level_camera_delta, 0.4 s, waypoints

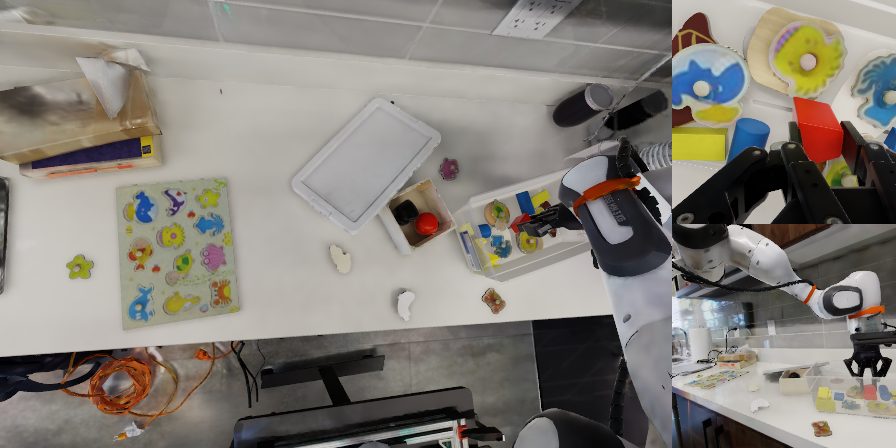R 584 643 125, -1 100 -1, -85 -1 -52, 31. Camera 700, 16 97 17, 99 -17 0

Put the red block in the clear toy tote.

R502497507500499499511
